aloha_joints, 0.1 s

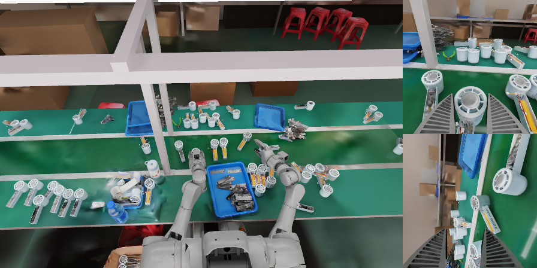R joints -65 -8 28 -106 117 -40 -54, 663 -301 153, 88 29 -38, -36 -12 -93, 64. L joints 65 -1 22 -117 -24 54 43, 656 88 92, 88 6 -47, 9 -100 3, 59. Camera -121 78 1242, 63 -2 -78, -2 -100 1
[1.141, -0.015, 0.382, -2.039, -0.427, 0.939, 0.743, 0.49, -1.139, -0.140, 0.488, -1.856, 2.040, -0.692, -0.945, 0.53]

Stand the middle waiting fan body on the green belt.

[1.044, -0.070, 0.407, -1.887, -0.402, 0.884, 0.753, 0.40, -1.139, -0.140, 0.488, -1.856, 2.040, -0.692, -0.945, 0.54]
